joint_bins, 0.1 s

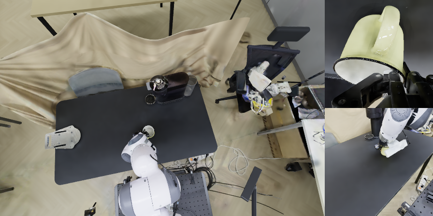R joints -9 24 16 -136 -120 153 126, 531 48 69, 55 -26 -80, 18 97 -19, 11. Camera 312 -68 1258, 31 -5 -95, -15 -99 0

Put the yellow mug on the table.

128 128 128 128 128 128 128 0
